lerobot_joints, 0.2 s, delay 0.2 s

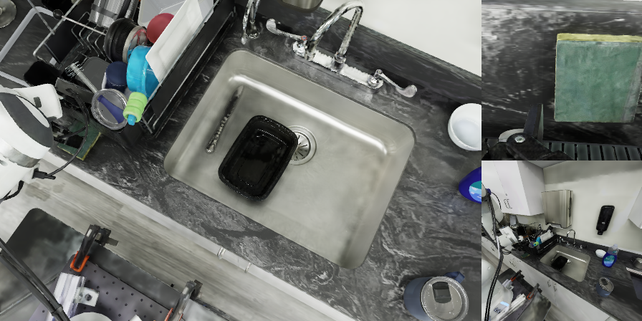R joints 16 10 20 -150 -41 165 70, 359 292 75, 20 1 -98, -5 100 0, 87. Camera 255 -222 943, 26 15 -95, 48 -88 0
{"j1.pos": 16.4, "j2.pos": 9.8, "j3.pos": 19.5, "j4.pos": -149.7, "j5.pos": -41.0, "j6.pos": 165.3, "j7.pos": 70.3, "grip.pos": 98}

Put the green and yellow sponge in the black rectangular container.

{"j1.pos": 17.9, "j2.pos": 14.1, "j3.pos": 16.6, "j4.pos": -147.4, "j5.pos": -49.0, "j6.pos": 166.5, "j7.pos": 77.0, "grip.pos": 99}
